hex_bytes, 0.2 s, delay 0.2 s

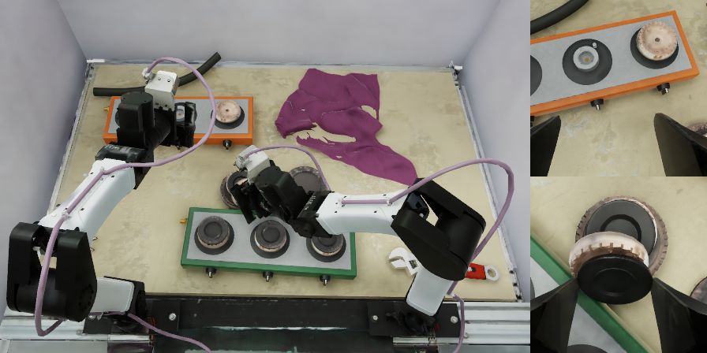R -18 891 448, -53 57 63, 76 -1 65, 69. L -199 778 578, 19 46 87, 98 0 -22, 87. Camera 962, 1 87 49, 100 -1 0

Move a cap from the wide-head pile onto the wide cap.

8E580777A8118888205BE800800800800800800009
